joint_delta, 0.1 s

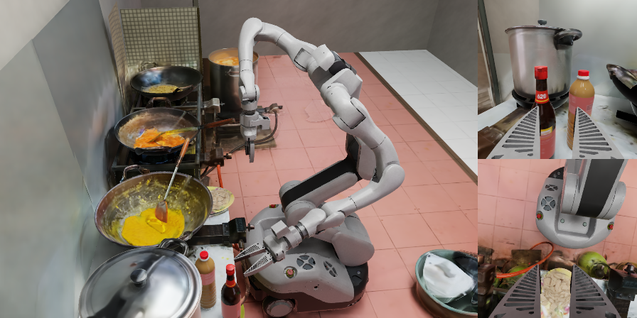R joints 70 -41 -136 -135 -8 11 56, 305 -105 244, -1 0 -100, -15 99 0, 59. L joints 97 15 -23 -113 -29 -5 8, 412 544 209, 90 38 -22, 39 -92 0, 64. Camera 534 1568 1382, -9 -82 -56, -99 11 0

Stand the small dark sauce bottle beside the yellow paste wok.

R500500500500500500500501 L521521448513457482442501
